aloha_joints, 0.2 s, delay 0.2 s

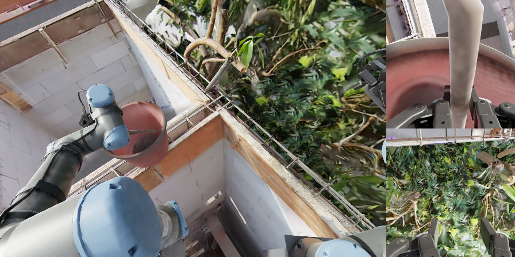R joints -73 -55 -111 -78 81 -113, 379 -371 421, 46 -1 -89, 71 61 36, 51. L joints -61 -82 -130 -43 104 -86, 414 456 162, 11 33 -94, 88 41 24, 22. Camera 7 -8 861, 52 15 -84, 8 -99 -13
[-1.057, -1.425, -2.272, -0.757, 1.809, -1.508, 0.25, -1.274, -0.956, -1.943, -1.356, 1.422, -1.974, 0.58]

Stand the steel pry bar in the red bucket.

[-1.057, -1.433, -2.279, -0.742, 1.809, -1.508, 0.00, -1.274, -0.956, -1.943, -1.356, 1.422, -1.974, 0.58]
